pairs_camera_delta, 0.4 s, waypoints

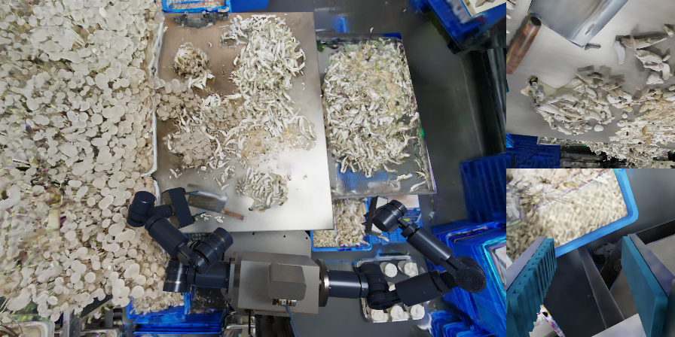R 540 248 1163, 5 34 94, -34 89 -31, 35. L -244 154 1088, 51 -6 86, -36 -92 14, 92. Camera 1242, 1 -15 -99

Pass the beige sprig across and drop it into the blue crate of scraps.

R: position x=+0 y=+0 z=+0 grip=-1 | L: position x=-15 y=+52 z=-8 rotation rx=-3.2 ry=-10.7 rz=+19.6
